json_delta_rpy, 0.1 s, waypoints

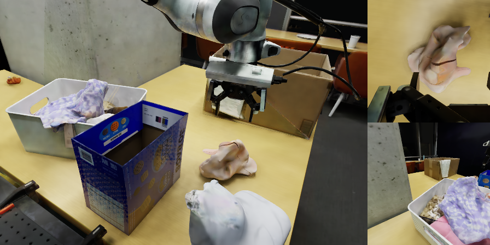R 728 -258 225, 7 -1 -100, -22 98 -3, 88. Camera 167 -445 558, 72 44 -53, 55 -83 5

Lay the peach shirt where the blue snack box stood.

{"done": true}
